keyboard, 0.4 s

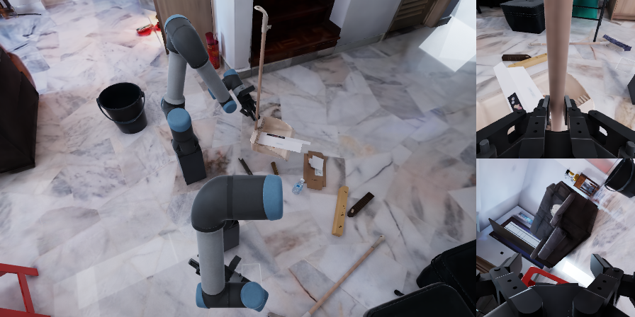R -166 1021 279, -86 -9 49, 21 83 51, 85. L 102 1025 1061, 52 53 -67, -79 0 -61, 17. Camera 1451, 0 80 60, 100 0 0

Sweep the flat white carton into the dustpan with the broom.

L> a74 r49 w54 q13 l2 x17
